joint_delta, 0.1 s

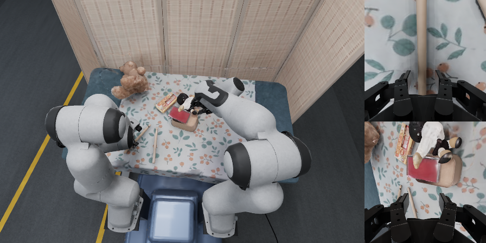R joints 22 -10 -13 -147 43 142 -54, 460 -105 228, 13 49 -86, -23 -83 -51, 50. L joints -11 7 11 -168 -13 175 1, 320 273 27, 0 1 -100, -55 -83 0, 40. Camera -153 -41 1196, 48 1 -88, 4 -100 1

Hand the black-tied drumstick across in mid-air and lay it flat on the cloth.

R500500500500500499500500 L515504483500486509516460
